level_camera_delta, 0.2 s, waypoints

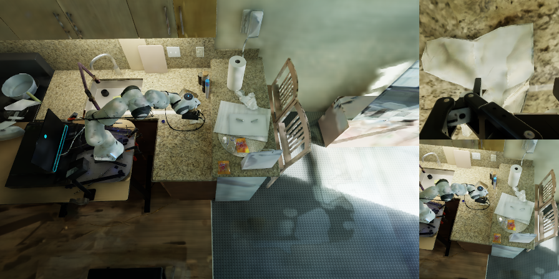R -156 1624 1053, 0 99 12, -100 -1 7, 84. Camera 1644, 0 89 45, 100 0 0

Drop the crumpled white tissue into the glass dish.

R510505508505499500501
